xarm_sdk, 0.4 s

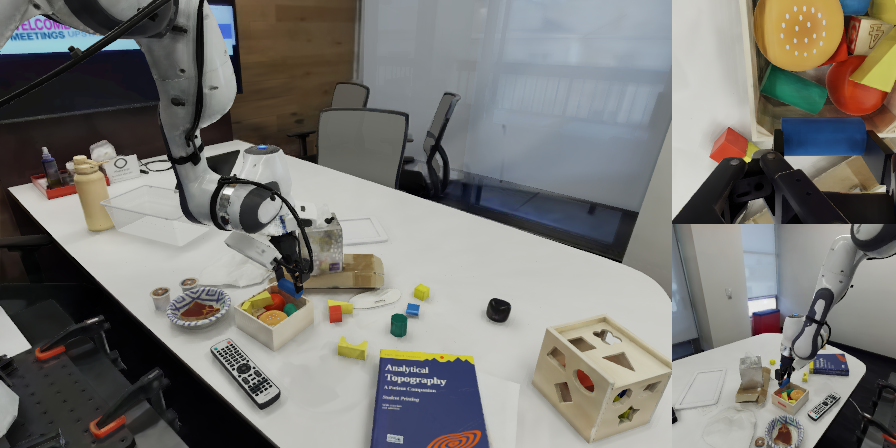R 596 11 99, 17 4 -99, 2 100 4, 59. Camera 35 -599 642, 69 58 -43, 64 -77 -1
arm.set_servo_cartesian([595.6, 11.5, 99.4, 177.6, 9.5, 178.5])
arm.set_gripper_position(576)

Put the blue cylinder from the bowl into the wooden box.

arm.set_servo_cartesian([596.3, 9.0, 98.9, 177.8, 9.5, 179.2])
arm.set_gripper_position(189)
